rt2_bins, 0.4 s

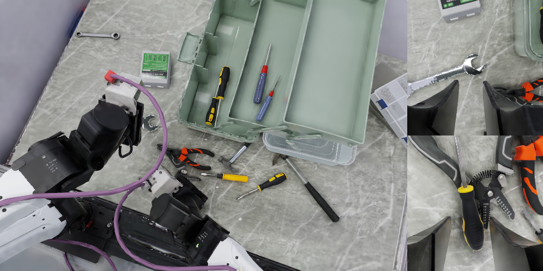R 140 59 31, 37 46 -81, 88 -44 15, 46. L 274 221 161, 76 3 -65, 3 -100 -1, 29. Camera 160 16 763, 20 6 -98, 33 -95 1

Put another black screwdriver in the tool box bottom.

0 128 128 128 129 128 128 121 128 128 128 128 128 128 169
